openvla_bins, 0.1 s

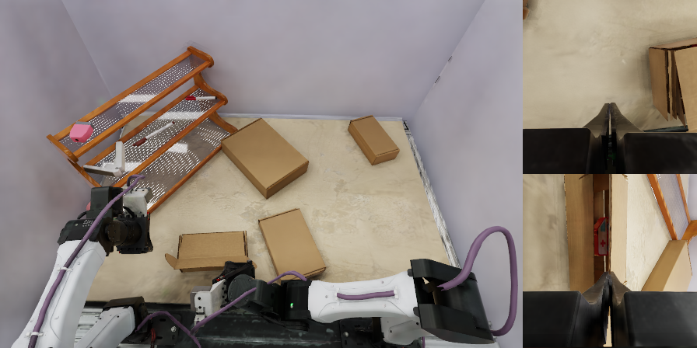R -85 230 732, -71 -14 69, -2 -98 -22, 1. L -301 193 788, 14 19 97, 99 -4 -13, 0. Camera 856, 0 -56 -83

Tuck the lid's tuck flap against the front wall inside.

128 128 128 128 128 128 1 128 128 128 128 128 128 0
